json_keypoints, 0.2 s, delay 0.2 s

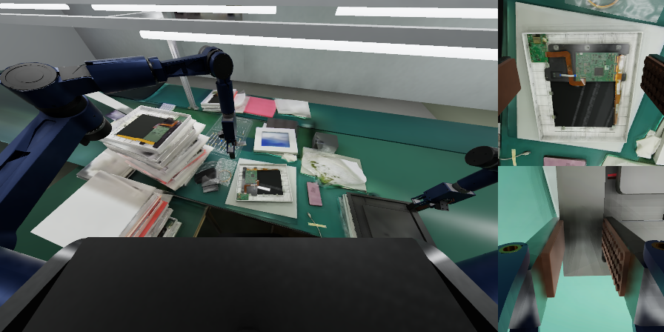R 281 -778 79, 0 1 -100, 20 98 1, 25. L 468 72 268, 0 -1 -100, 100 -2 0, 74. Base. Camera 21 -1 721, 62 1 -78, 0 -100 -1
{"right": {"points": [281.9, -779.1, 199.5, 276.8, -800.4, 79.3, 285.8, -756.1, 79.6]}, "left": {"points": [467.9, 73.4, 388.4, 514.9, 71.6, 268.4, 420.8, 73.4, 268.4]}, "base": [0.0, 0.0, 0.000]}

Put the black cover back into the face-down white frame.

{"right": {"points": [308.6, -722.9, 244.4, 305.6, -732.0, 124.4, 309.7, -712.4, 124.5]}, "left": {"points": [467.8, 73.3, 388.5, 515.3, 71.6, 268.5, 420.4, 73.3, 268.5]}, "base": [0.0, 0.0, -0.001]}
